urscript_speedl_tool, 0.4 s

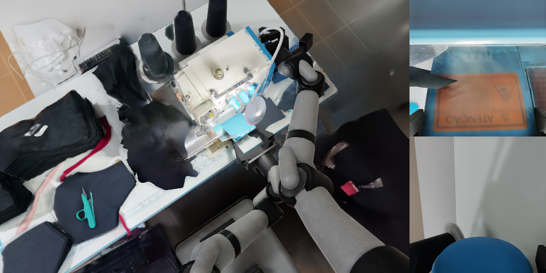R 183 752 468, -35 47 81, 26 88 -40, 81. L 116 783 180, -54 23 81, -83 1 -56, 76. Camera 842, 0 98 22, 100 0 0

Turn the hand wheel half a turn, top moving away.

speedl(in_tool([0.008, 0.000, -0.003, 0.69, 0.02, 0.10]), a=5) # right
rq_move(22) # right
speedl(in_tool([0.000, 0.000, 0.000, 0.00, 0.00, 0.00]), a=5) # left
rq_move(49) # left
